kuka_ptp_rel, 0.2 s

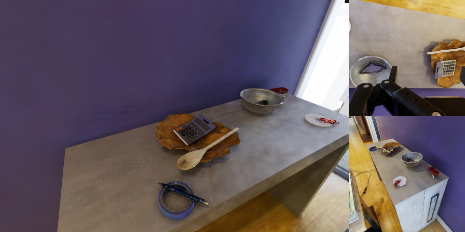R joints 7 -38 3 -142 14 109 2, 360 117 439, 5 21 -98, -10 97 20, 87. Camera 152 761 446, 74 -42 -53, -51 -86 -2

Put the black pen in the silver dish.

PTP_REL {A1 1.35, A2 1.89, A3 2.29, A4 -0.50, A5 0.71, A6 2.56, A7 0.90}
